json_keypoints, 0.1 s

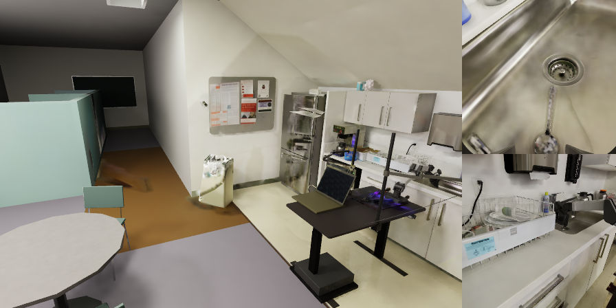R 625 -17 -46, 50 -63 -60, -83 -56 -10, 62. Camera -2455 -1492 1067, 37 88 -28, 92 -39 0
{"arm": {"points": [565.1, 58.6, 25.6, 658.4, 5.7, -42.0, 590.8, -39.9, -50.1]}}

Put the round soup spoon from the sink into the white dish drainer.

{"arm": {"points": [563.5, 62.7, 11.0, 655.3, 9.7, -59.1, 586.3, -36.7, -64.7]}}
